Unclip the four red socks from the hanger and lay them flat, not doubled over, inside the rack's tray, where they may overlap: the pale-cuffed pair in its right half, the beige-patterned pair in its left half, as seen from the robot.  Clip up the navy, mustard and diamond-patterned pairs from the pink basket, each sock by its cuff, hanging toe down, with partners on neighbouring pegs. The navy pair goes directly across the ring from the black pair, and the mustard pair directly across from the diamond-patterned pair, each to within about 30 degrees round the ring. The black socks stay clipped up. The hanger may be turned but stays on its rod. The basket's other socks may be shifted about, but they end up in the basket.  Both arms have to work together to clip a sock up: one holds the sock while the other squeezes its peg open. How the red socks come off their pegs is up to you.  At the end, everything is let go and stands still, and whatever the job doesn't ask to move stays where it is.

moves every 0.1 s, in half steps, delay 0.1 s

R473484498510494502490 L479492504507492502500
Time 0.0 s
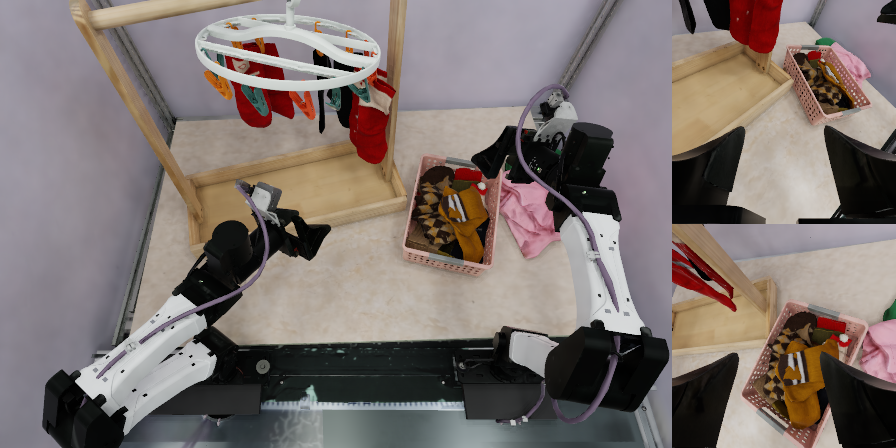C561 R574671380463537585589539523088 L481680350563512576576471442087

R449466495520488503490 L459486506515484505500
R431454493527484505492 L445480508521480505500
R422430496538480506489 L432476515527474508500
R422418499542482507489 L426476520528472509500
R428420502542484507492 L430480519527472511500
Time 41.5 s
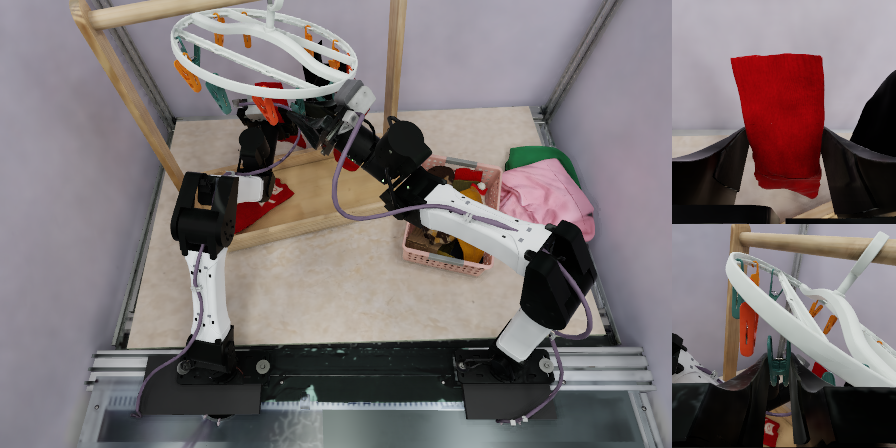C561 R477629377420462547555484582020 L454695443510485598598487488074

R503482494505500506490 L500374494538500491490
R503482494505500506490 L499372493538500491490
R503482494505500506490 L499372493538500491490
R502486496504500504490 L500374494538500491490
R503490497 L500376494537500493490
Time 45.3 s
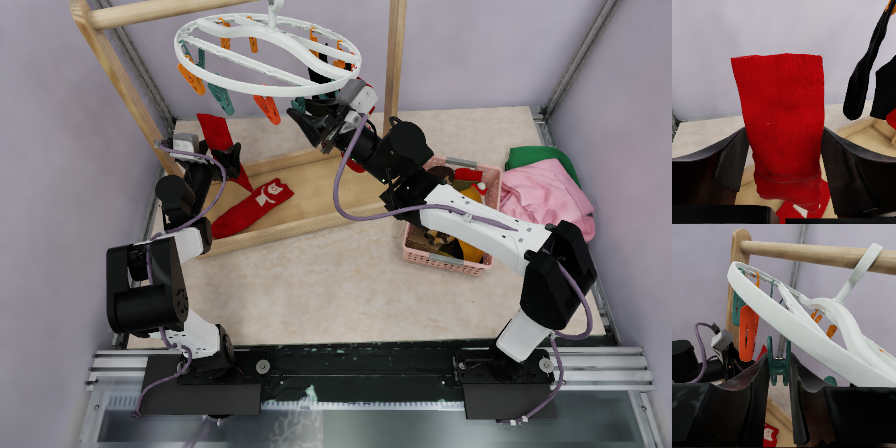C561 R477627376421459546556483581020 L426680398524483596596494474074

L483500429493516507490
L487508425490518507490
L472518411487518507490
L480510429489516505490
L487510427489518505490
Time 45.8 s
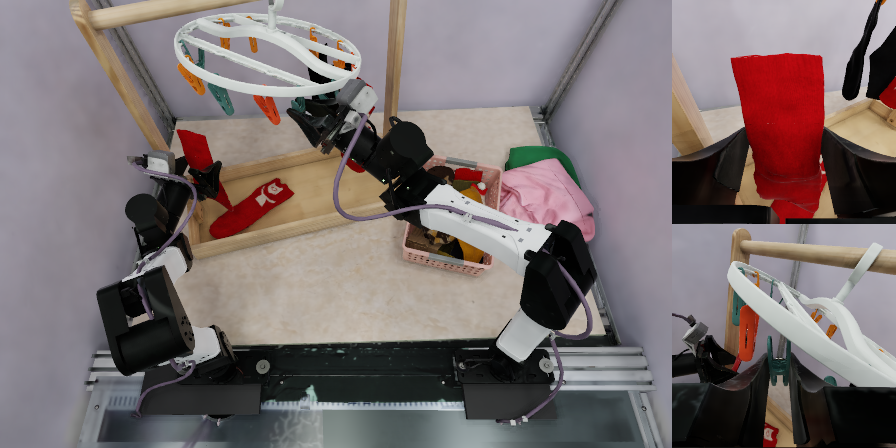C561 R477627377421459546556483581020 L417677385528485595596498472074

L490516425487520504490
L477520412484520504490
L484518427487516504490
R490504501504502507490 L490518427487518504490
R480512505508506514490 L493522422486520502490
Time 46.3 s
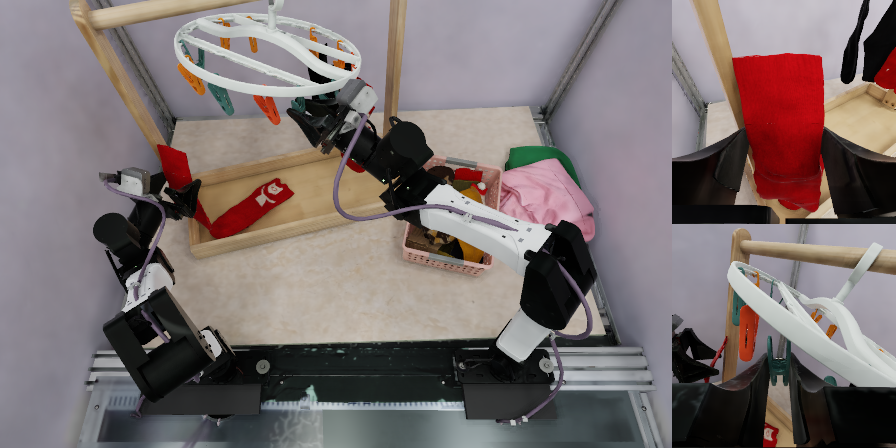C561 R477627376421459546556483581020 L411676374533489594594501467074

R471518508511508520490 L478524409483520502490
R473524509511508517490 L487520427487516501490
R477536513509504516490 L495526428484522501490
R484538512509500516490 L497532426484524501490
R490530510508498514490 L497530432486520500490
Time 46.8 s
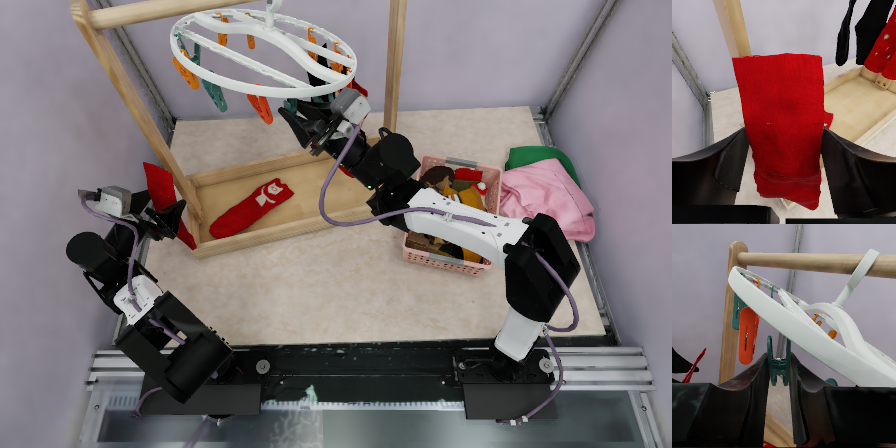C561 R474628378427449545560485579020 L405678361539496592592501461074

R508528509505486511490 L510546466487514501490
R527526508501474507490 L538564506487516504490
R531524507500470503490 L542566518489512502490
R521524505499476501490 L548556537487510504490
R510518502497486500490 L542548551487504504490
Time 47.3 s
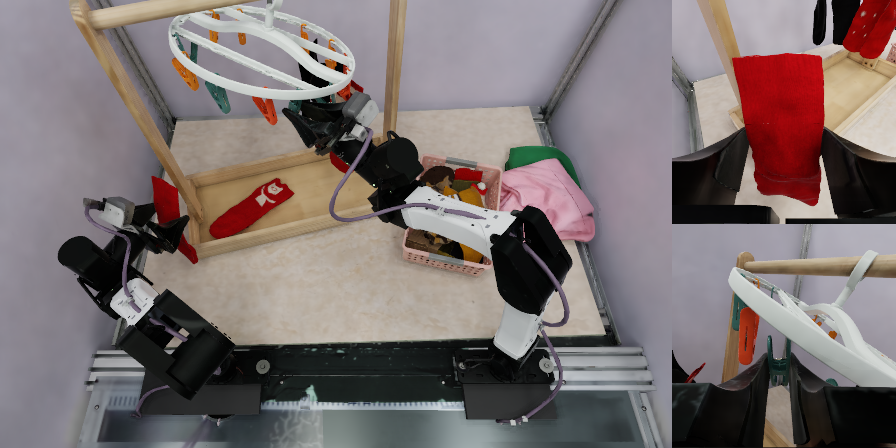C561 R476629379426444537554484583020 L407684359545501589589502455074

R501518499496492501490 L541544555486502502490
R501520501496496498490 L540540564484502504490
R500522503496496498490 L535534566484500507490
R501522504 L530528562486500508490
R499522501496496498514 L536534562483502511490
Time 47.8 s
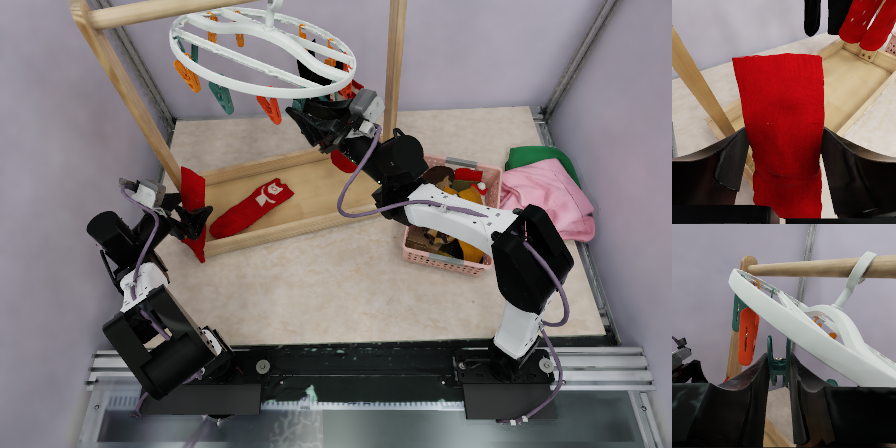C561 R477629379426443535551485585020 L416691370550508586586499450074

R494520497497498497510 L538538561481504515490
R493514496499498499509 L534536556481506515490
R496504498500500500512 L539542556477508519490
R494502497500500500512 L541548552474508519490
R493502496500500500510 L541546547474508519490
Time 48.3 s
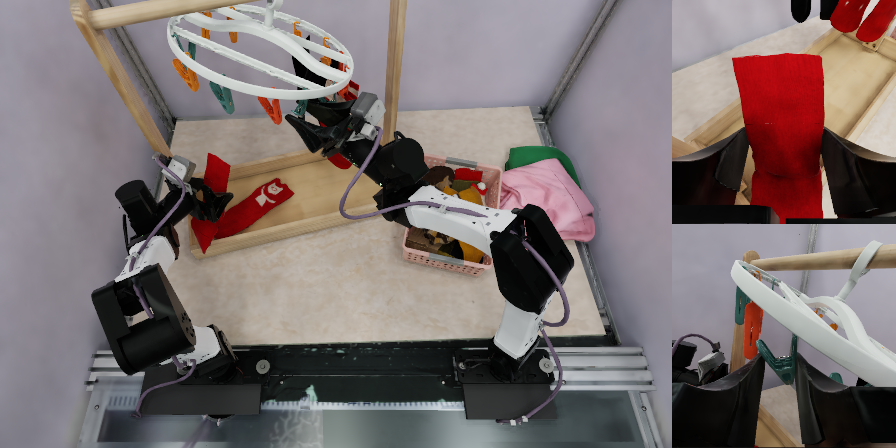C561 R477631378425444535550486586041 L425697383554522581583499445074

R493508496500502500510 L547552544471510522490
R492512494500502500509 L545556543470512523490
R492512494500502500507 L538548538472510520490
R512518486 L539562530468512524490
R533524480 L536574521462512530490
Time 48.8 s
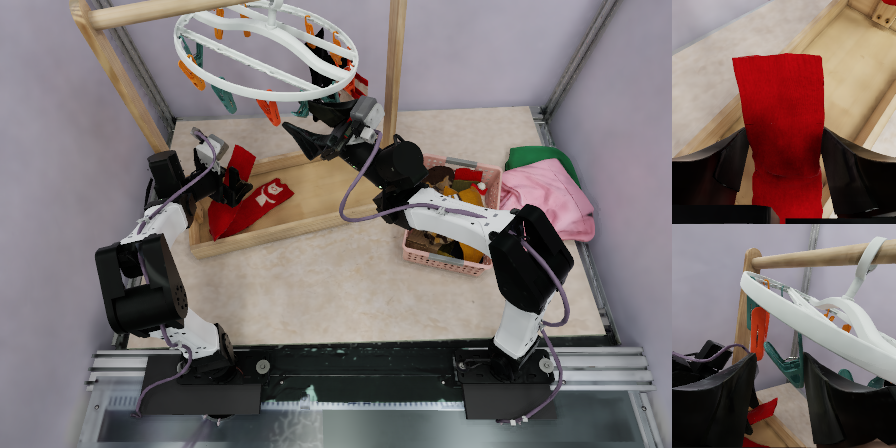C561 R477633378424444534549486586050 L434704393556539573579499439074

R553528475 L538582520459516535490
R569510474 L540590517455518537490
R576486503504498504500 L530586502455516537490
R577478532501494504500 L517580492458512537490
R564480547497492500500 L508564482464510531490
